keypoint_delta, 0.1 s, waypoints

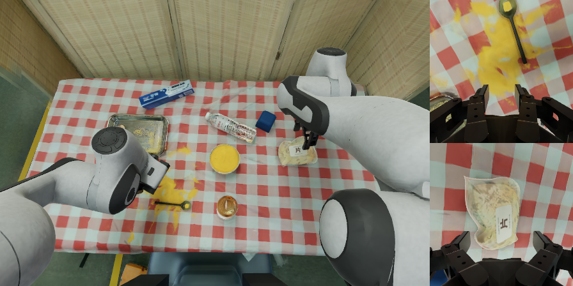R 307 770 320, 4 94 -34, 11 -34 -93, 85. L -219 759 168, -2 100 -3, -44 -3 -90, 36. Camera 865, 0 93 37, 100 0 0

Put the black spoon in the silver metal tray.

R498502504503499494502501503 L529499466511502497498499512
